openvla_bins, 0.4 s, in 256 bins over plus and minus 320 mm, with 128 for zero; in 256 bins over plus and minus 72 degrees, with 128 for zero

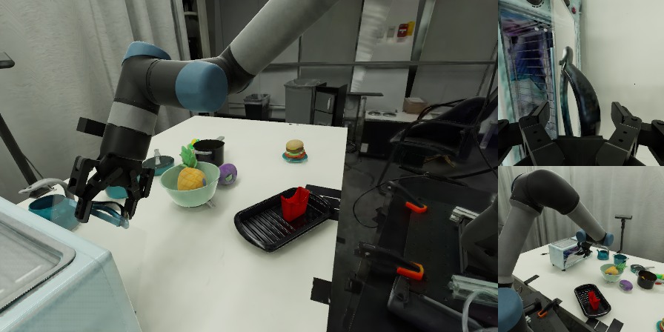R -251 86 431, -25 97 -2, 44 13 89, 73. Camera 421, -4 -89 -46

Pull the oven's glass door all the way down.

131 130 135 122 131 134 220
